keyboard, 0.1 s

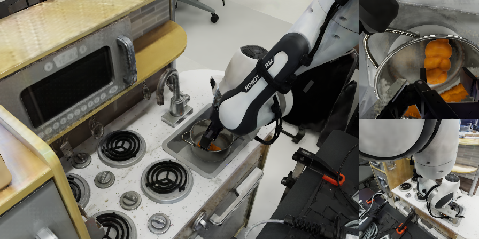R 84 764 674, -24 97 6, -52 -8 -85, 51. Camera 804, 0 70 71, 100 0 0

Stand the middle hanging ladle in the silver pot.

> r1
